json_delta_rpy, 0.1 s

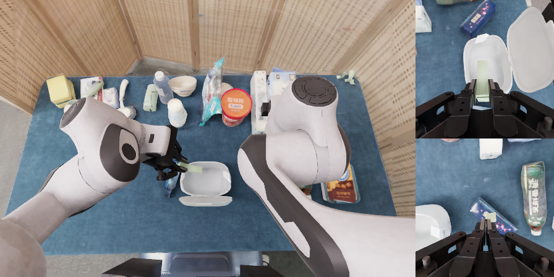R 451 -186 205, -2 -5 -100, 1 -100 5, 1. L 402 68 197, -6 -52 -85, -100 6 4, 17. Camera 253 -11 839, 34 1 -94, 6 -100 1

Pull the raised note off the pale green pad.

{"right": {"position": {"x": 1.0, "y": -10.0, "z": -0.2}, "rotation": {"roll": 0.2, "pitch": 0.0, "yaw": 0.1}, "grip": 0.00}, "left": {"position": {"x": -1.7, "y": -6.8, "z": -1.1}, "rotation": {"roll": 2.0, "pitch": 0.0, "yaw": 0.2}, "grip": 0.00}}
